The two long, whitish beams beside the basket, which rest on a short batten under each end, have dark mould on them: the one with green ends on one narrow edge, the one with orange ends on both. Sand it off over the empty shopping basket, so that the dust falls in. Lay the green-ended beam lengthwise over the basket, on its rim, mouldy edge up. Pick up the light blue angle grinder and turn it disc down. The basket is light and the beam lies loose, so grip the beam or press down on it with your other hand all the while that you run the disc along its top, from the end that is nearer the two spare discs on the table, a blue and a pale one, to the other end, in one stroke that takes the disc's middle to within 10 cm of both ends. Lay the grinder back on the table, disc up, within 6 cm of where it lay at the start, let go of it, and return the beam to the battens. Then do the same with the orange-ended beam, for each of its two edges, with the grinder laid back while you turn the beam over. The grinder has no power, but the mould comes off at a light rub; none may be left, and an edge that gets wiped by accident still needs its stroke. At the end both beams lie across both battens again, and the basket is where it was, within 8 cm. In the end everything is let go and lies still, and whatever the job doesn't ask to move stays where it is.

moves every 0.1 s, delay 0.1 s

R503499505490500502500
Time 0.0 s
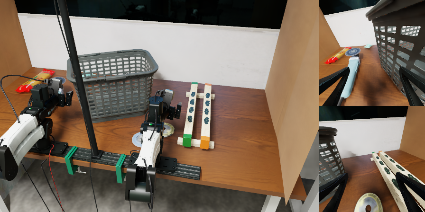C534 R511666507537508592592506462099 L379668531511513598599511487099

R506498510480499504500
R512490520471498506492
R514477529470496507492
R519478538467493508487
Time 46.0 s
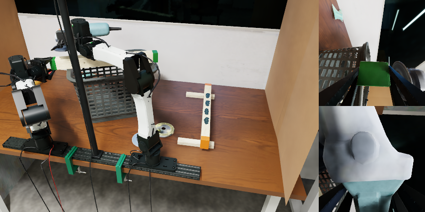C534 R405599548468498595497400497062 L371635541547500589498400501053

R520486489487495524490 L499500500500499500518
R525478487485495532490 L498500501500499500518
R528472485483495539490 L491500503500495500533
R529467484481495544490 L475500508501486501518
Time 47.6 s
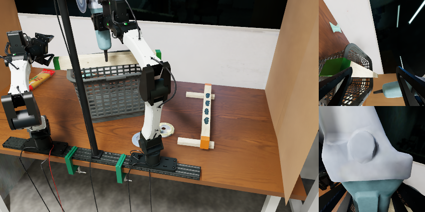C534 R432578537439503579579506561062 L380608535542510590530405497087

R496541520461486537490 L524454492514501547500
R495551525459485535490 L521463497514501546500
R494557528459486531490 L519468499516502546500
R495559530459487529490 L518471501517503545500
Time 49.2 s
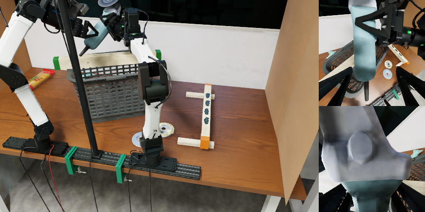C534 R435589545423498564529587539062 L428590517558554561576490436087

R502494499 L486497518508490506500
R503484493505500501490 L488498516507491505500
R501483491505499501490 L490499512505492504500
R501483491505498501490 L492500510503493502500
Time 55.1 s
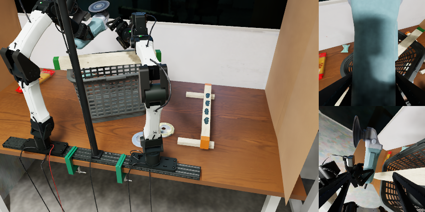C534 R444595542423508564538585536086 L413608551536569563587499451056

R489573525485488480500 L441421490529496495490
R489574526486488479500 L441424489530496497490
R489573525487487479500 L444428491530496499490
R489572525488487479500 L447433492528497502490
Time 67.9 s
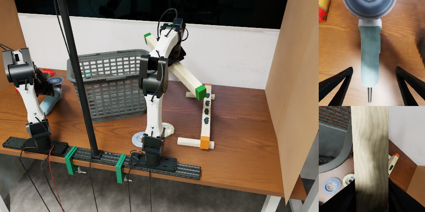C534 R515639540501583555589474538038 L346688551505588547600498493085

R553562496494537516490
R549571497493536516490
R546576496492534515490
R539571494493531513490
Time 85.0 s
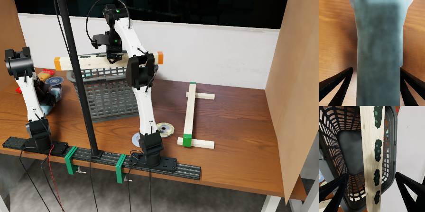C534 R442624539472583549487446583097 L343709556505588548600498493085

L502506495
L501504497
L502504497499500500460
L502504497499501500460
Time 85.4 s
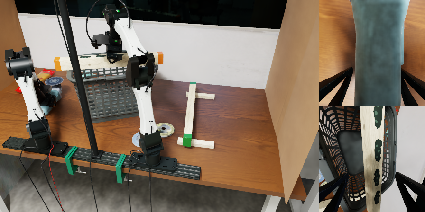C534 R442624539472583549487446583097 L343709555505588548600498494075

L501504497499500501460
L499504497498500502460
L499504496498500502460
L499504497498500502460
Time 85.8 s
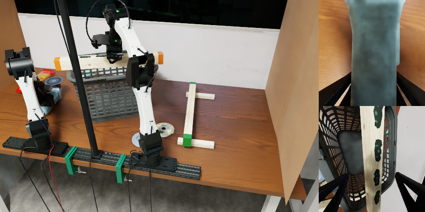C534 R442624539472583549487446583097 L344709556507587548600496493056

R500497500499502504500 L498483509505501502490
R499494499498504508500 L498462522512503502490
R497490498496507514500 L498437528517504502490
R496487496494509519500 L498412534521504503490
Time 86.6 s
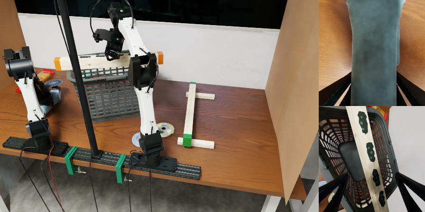C534 R441620540461578549511451587097 L346705548509593535600492495056

R492479490488512530500 L506331575542513508490
R493479490487511530500 L512316580547516508490
R493478490487511531500 L522308576548519508490
R494477490486511531500 L531308566547520507490
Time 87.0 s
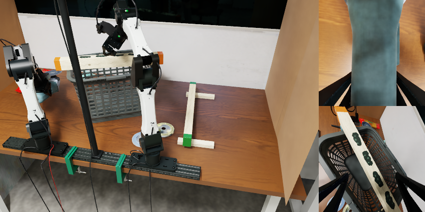C534 R440615539447569549535465587097 L344687555507594533600496491056

R495477489485510531500 L538313554546520505490
R495475490484510531500 L543319546545520504490
R496475490484510531500 L548327535543520503490
R496476491483509531500 L552335527542519502490
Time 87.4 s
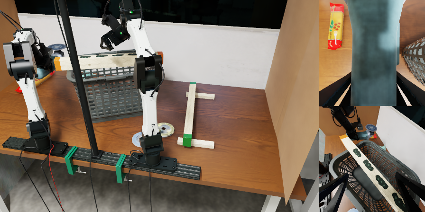C534 R439608539435557550554487583097 L350655566507589544597504478056

R498476491483509531496 L559344514541518500490
R499476491482508530500 L564348502541517499490
R500477491482507530500 L568354489540515496490
R501476491482507530500 L572359480541514494490
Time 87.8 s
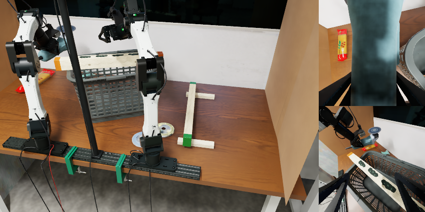C534 R439601540426542553563515576094 L363634571510586550593510465056

R502478491481506529500 L575369470540511489490
R503478492481506529500 L576378461537510485490
R504479493481505528500 L576388452534508480490
R505480493481505527500 L573389445534506477490
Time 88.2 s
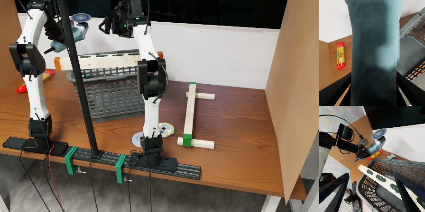C534 R440593539421526555561542567094 L385622568516582554588512455056

R506481494482505527495 L569389441535504473490
R506482494482504526495 L563387434535503470490
R507484495482503524500 L554391431533502468490
R507486496483503523500 L546397435530501467490
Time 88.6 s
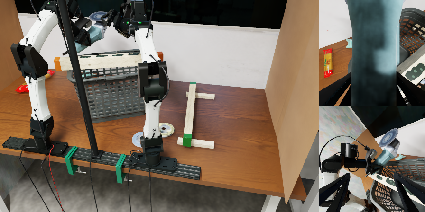C534 R442586539419512558550565556090 L411619559527578556586507449056

R506488497486502520500 L534405445528499468490
R506490497487502518500 L525412454526497469490
R504494497491501512500 L504412467525494472490
R503497498493501507500 L487407476525493475490
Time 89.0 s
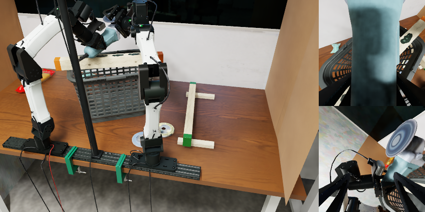C534 R444582539420503559537580547090 L431619547540574555582498443056

R503498498496500503500 L477399481527492476490
R502498498 L476394483529493476490
R502498498 L478394482529495476490
R502498498 L479394480529496476490
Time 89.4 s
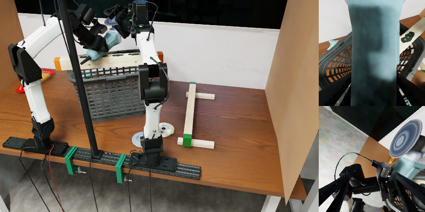C534 R444582539420502560534584543090 L432622547538575555585496447056

R502498498 L479397479528497478490
R501498498 L479405478526498480490
R500498498 L481417479522499484490
R500498498 L485433482518500487490
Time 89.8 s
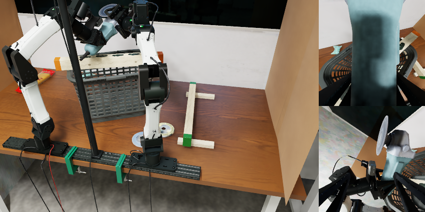C534 R444582539420502560534584542090 L430610546543564564586494449056

R500498498 L489452486512500491490
R500498498 L494473492507501495490
R500498499 L500492498
R500498500 L505508504
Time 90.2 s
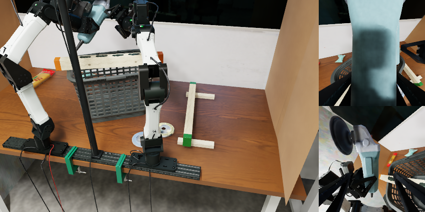C534 R444582539420502560534584542090 L426592541549547573585492448056

L507514507496501503490
L507515507496501503490
R500498500 L507514507497501503490
R500498500 L506512506497501502490
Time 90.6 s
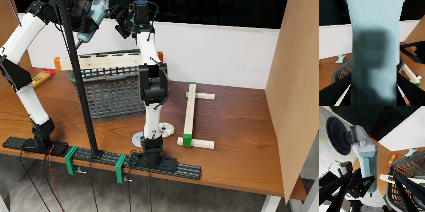C534 R444582539420502560534584542090 L426592541549547573585492448056

R500498500 L505510504
L503507502
L502505501
L501504500
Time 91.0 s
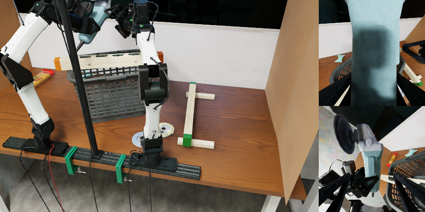C534 R444581538420502560534584543090 L427594542549549572585492448056

L500503500
hold
hold
hold
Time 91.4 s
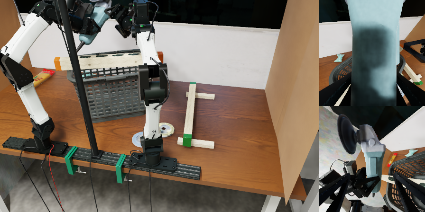C534 R445581538420502560534584543090 L427595542549550572585492448056

hold
R494502504
R489504507500501501500
R477507516
R465511525499502502500
R459515534497503502500
R460514537496504502500
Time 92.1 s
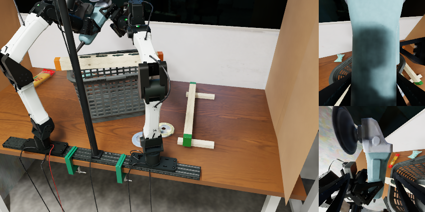C534 R437581541419500558532583546090 L427595542549550572585492448056

R469507531497505502500
R476502524498504502500
R486499515499504502500
R492500508499503502500
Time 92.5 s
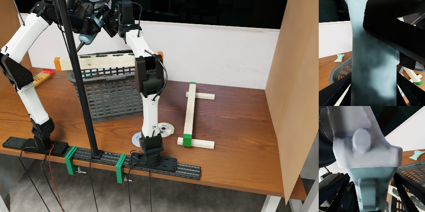C534 R428584550420501559533584543090 L427595542549550572585492448056

R494502505498502502500
R494502504
R494503504
R494503504
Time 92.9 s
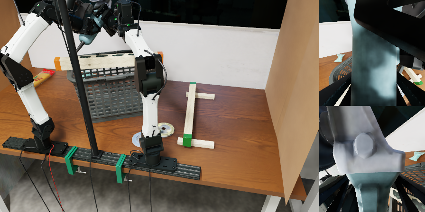C534 R427583551420501561534584543090 L427595542549550572585492448056

R495504504
R497504503
R498501502499500500460
R499500500500500500460
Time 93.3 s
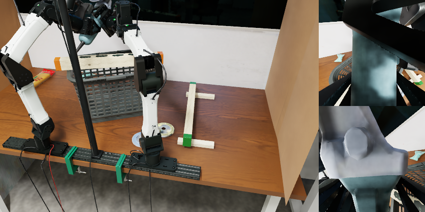C534 R426584552421501561533585542080 L427595542549550572585492448056

R499500500500500500460
R500501500500500500460
R500501500500500500460
R500501500500500500460
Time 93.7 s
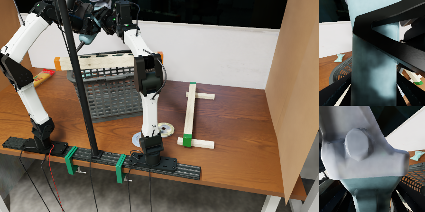C534 R426584552421500561533585542061 L427595542549550572585492448056

R504487499503500501490 L500511498498500502490
R508473497506500502490 L499523496495500504490
R510461491510500504490 L500532497492500506490
R513449484512501506490 L503541497489501509490
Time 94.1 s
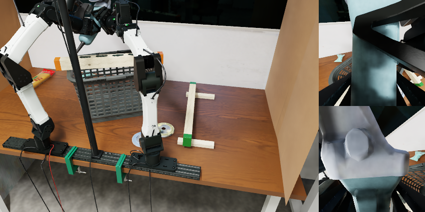C534 R425584552420501560533584543061 L426596543548549573586491449056

R516439478515502508490 L505546497487503511504
R519428473518502509490 L506552498485503513500
R519426469518503509490 L507553499484504514514
R519422465520502510490 L508553500483504514514
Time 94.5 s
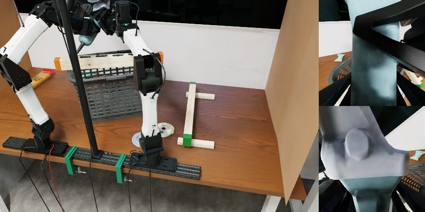C534 R425585552419502559533584542061 L426596543548548574586491450058

R519421464521502510490 L507548499484503513525
R520413459525502510490 L508549500483502513516
R520410453527501510490 L507541498484502512511
R518410450527500509490 L504536496485502511505
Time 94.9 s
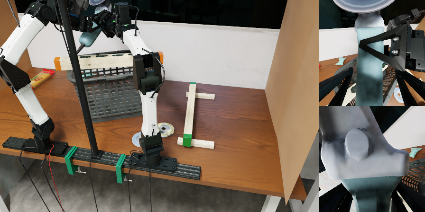C534 R425589556422506562535587535061 L424589541550542576585492449086

R517410450527499509490 L502534494486502511500
R518409449528499509490 L502535493486502511500
R518408449528499509490 L491537493485498503500
R518408449528499509490 L481538495483494494500
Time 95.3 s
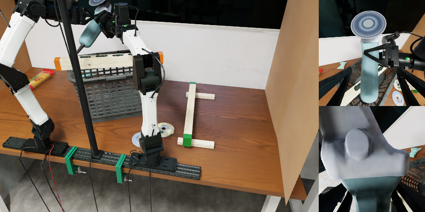C534 R425590556422507562535587535061 L420577535552531580585491448089

R519406449528499509490 L471554506478489484500
R519409449527499509490 L469571519473487477500
R518414449524499508490 L472596534466488471500
R518420451522499507490 L473611545462490465500
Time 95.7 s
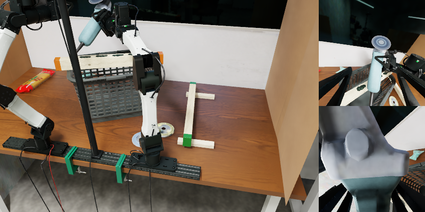C534 R425586555422502562533586540061 L401567527545502589585470458089

R521429457524499498490 L470623550460492459500
R523444466525500488490 L467632554459495454500
R524468479525500475490 L463638553460498450500
R526494496524502467490 L459641551461500446500
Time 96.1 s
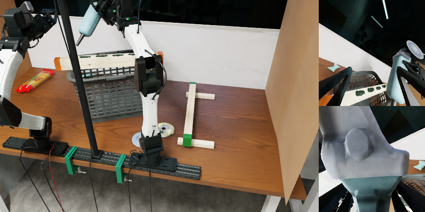C534 R428568545420492559535574557061 L383580532529485595571436469089

R529515512523504462490 L460646547461503444500
R529531527521505460490 L460648544462504443500
R529545537518504459490 L469648539462507445500
R530555544515504459490 L476648535463509447500
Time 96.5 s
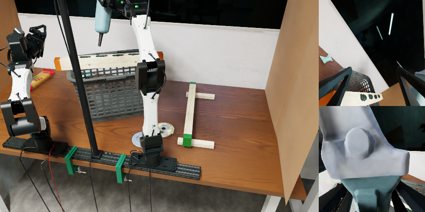C534 R440560536421502561557537573061 L368600538519477596539412472089

R536560545513505459490 L486625530465509459500
R542559542512506459490 L492604526466508469500
R548554537514506459490 L495586523469506477500
R552548533515506459490 L495581521471504481500
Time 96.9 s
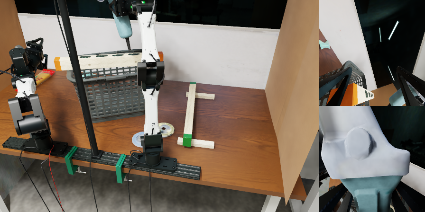C534 R453569541431519570570493571061 L365614541520478595514404475089

R555545533517505459490 L494582522471503483500
R558545531516505459490 L494582522471503484500
R560546533517505460490 L495573519474503487500
R561548532517505461490 L497555513480502490500
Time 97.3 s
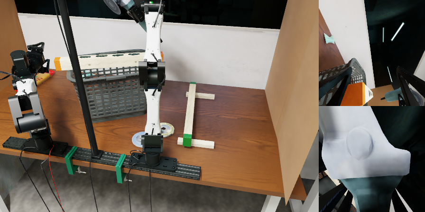C534 R471574548449523583562443554061 L364623544521487597506401486089

R559549530518504462490 L498534507487501494500
R557551528517505464490 L499519504492500497500
R551552524515505467490 L500509502496500499500
R546553521513506470490 L499505501
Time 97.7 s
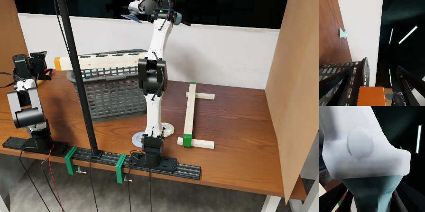C534 R492578557465510593531408522061 L363634547522499598498400500089

R537551516510505476490 L500503501
R531548512508505480490
R519540506501503490490
R510533501496501497490
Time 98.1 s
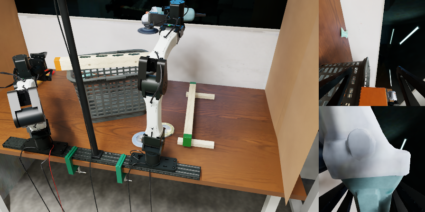C534 R504585563474498596501400498061 L363635547522501598497400501089

R504525498494500502490
R502519497494499504490
R502519497494499506490
R503520498494500506490
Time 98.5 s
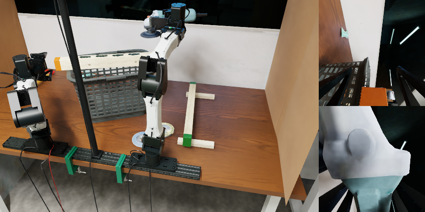C534 R505587564474499596495400497061 L363635547522501598498400502089

R504520500493500506490
R505518503494501506490
R505514504495501505490
R504511503496501503490
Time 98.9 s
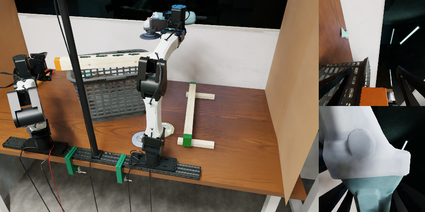C534 R505590562473501596499400500061 L363635547522501598498400501089

R502505502
R501502502
R501501502
R500501502
R500501502
hold
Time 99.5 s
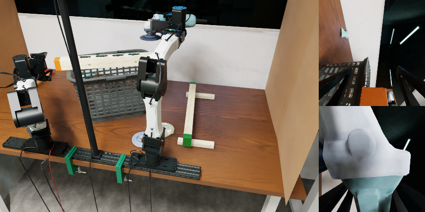C534 R506592563473503596501400503061 L363635547522501598498400501089

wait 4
L503499498500502500500
L507499497500504500500
L517498493501510500500
L526497488502515500500
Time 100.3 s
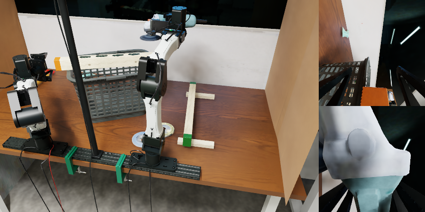C534 R506592563473503596501400503061 L364636547523502597498400502089

L534497483501520500500
L539499481501522500500
L535500483501520500500
L529500484500517500500
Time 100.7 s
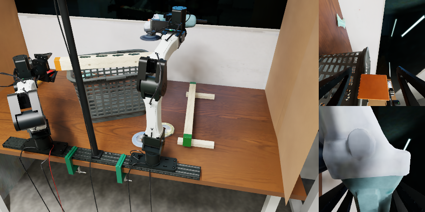C534 R506592563474503596501400503061 L372635543538501593498400501089

L519501489500512500500
L512500493501508500500
L508499495501505500500
L506500496501503500500
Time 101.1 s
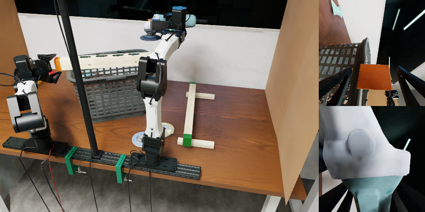C534 R506592563474503596501400503061 L377635541547501588498400502089

L504500497501503500460
L504500497501502500460
L503499498500502500460
L502501498499501500460
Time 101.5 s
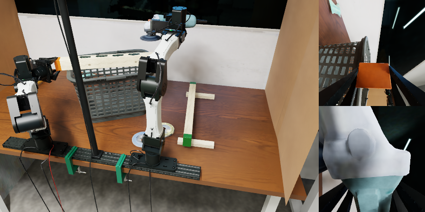C534 R506592563474503596501400503061 L377635540548500588498400501054

R500498499 L502501498500501500460
R500497499 L502501499500501500460
R499497499 L502501499
R499497499 L502501499
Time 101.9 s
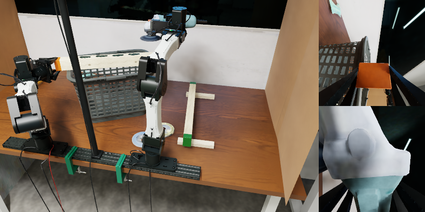C534 R506593563474503596501400504061 L377635540548500588498400501054

R499497499 L502501499
R500497499 L502501499
R500497499 L502501499
R500498499 L502501499
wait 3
R499505500501500500490
R500510500
R501523501503499500490
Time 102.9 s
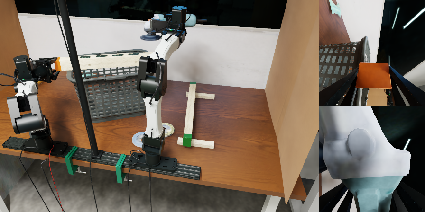C534 R506591563474502596500400502061 L377635540548500588498400501054

R502541501501499501490
R501557500497498503490
R501561498494499504490
R500552495494499503490
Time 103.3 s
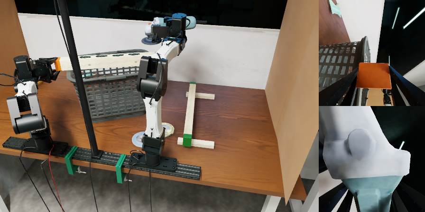C534 R506599566472496596498400495061 L378635540548500588498400501054

R500540493496500502490
R500537494496500501490
R500541495494500500490
R500540495493499500490
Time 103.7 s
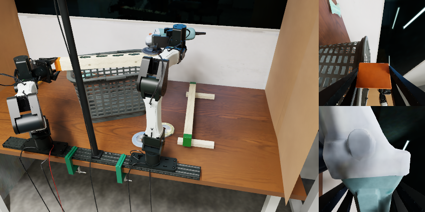C534 R507610567472499596499400499061 L378635540548500588498400501054

R500538495493499500490
R494537495493499499490
R489537494492499499490
R477537492492499498490
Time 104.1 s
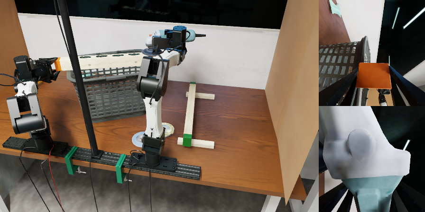C534 R507611567472499596501400499061 L378635540548500588498400501054

R465537490492499497490
R451537488492498497490
R441537487492496496490
R439538486492496496490
